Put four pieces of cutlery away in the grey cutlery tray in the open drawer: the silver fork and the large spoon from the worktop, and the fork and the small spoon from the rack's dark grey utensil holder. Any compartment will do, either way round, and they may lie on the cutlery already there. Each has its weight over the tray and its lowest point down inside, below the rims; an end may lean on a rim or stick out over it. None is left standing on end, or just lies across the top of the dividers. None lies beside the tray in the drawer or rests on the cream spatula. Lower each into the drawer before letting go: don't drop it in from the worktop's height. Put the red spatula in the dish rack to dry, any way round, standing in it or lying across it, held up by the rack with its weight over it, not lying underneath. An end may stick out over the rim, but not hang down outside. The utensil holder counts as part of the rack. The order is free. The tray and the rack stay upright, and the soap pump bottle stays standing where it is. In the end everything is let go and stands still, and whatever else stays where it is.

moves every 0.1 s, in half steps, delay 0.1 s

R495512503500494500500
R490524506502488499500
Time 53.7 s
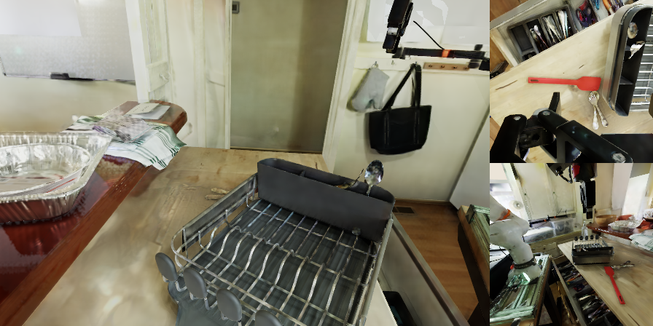C526 R579510416488599489451485414084e676437343

R476558514503468498500
R461586525505452497500
R445624537507434496500
R434650545509422495500
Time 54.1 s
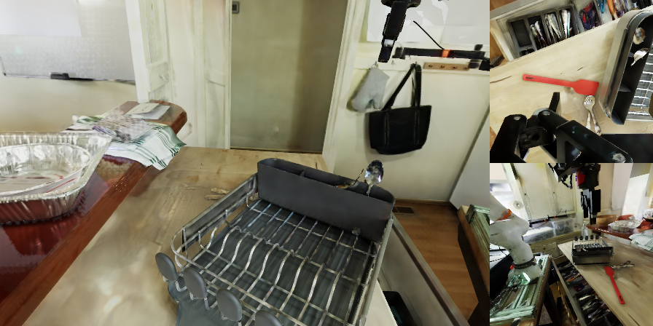C526 R576519417491599489467486406084e670436347

R428666551509414495500
R424672553510408494500
R424672556511408496500
R421670555512406497500
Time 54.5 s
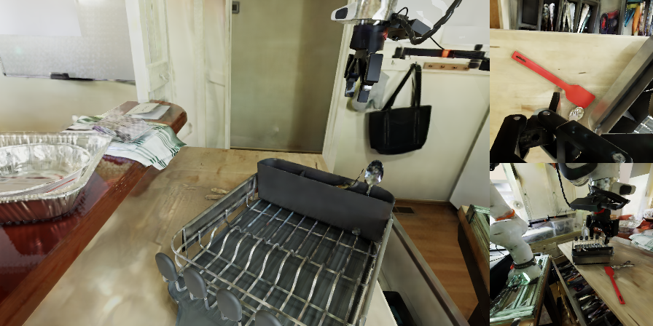C526 R565548424499600492516492402084e650436357

R419664556512408500500
R418658557510410501500
R421644555508418502500
R424632553508424502500
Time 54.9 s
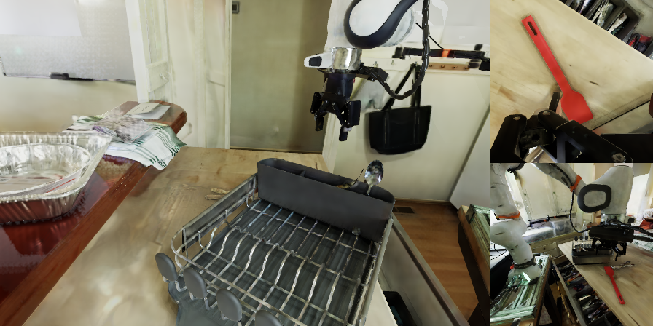C526 R557569429501600496553496415084e632440364

R431608545506436503500
R439588538505446504500
R451560531503462505500
R462540527503474505500
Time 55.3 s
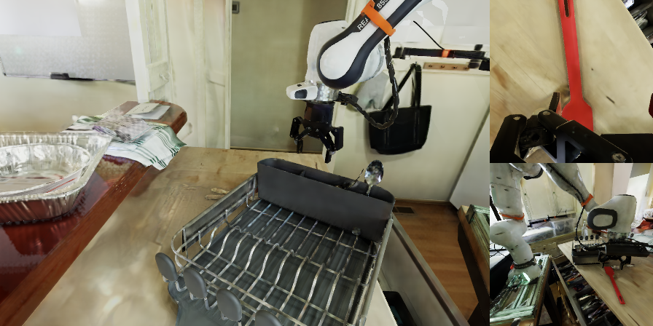C526 R550585433503600499576497436084e617447369

R471518522501484506500
R477504516501492506500
R481496511500496507500
R484496509499498505500
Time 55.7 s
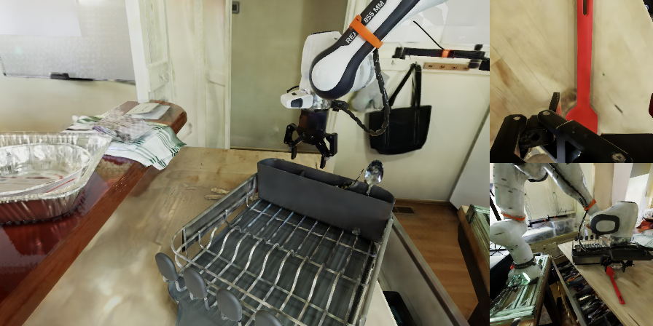C526 R549587435503600500579498439084e614449371

R485496506499498505500
R485496506
R487498505
R491500505
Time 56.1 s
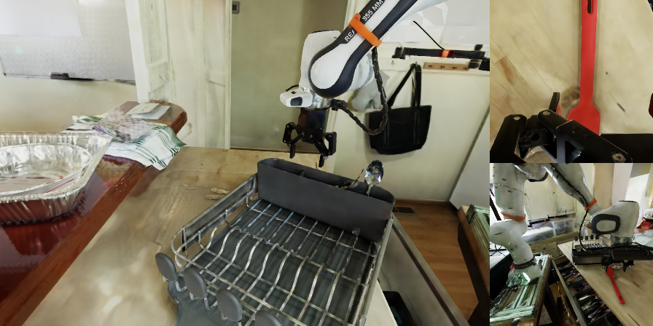C526 R547587435501600500580499440084e614449371

R495502503
hold
hold
hold
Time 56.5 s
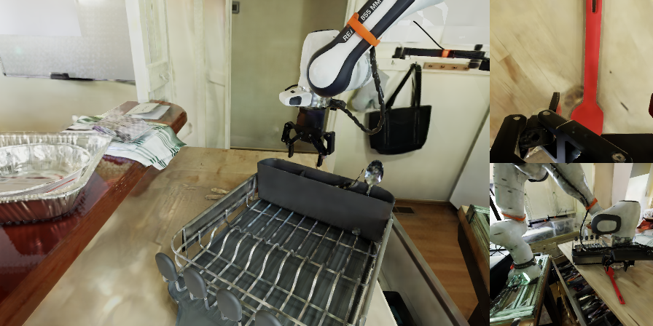C526 R547587436500600500580500440084e614449371

hold
hold
hold
R499514503500500500488
R499530505500500500488
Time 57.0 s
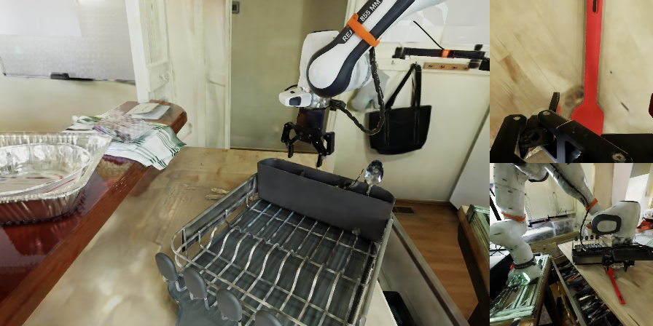C526 R547588436500600500580500440077e612450372

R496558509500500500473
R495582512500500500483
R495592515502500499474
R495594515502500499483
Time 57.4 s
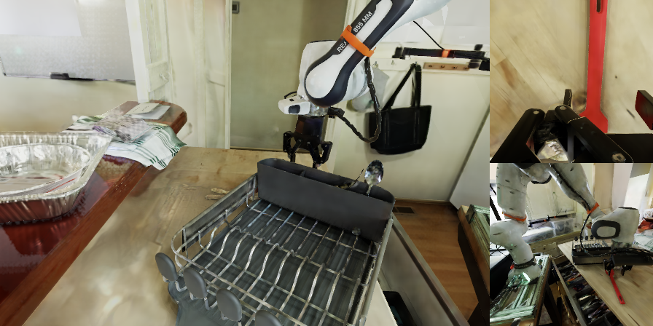C526 R547596437500600500580500439053e609454374

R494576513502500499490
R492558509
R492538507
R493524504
